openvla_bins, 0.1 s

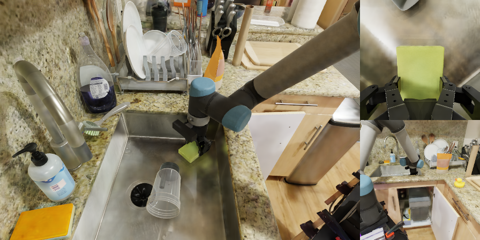R 57 110 795, -3 73 68, -68 -51 52, 55. Camera 663, 3 -73 -68

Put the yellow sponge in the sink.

128 131 131 128 128 128 67
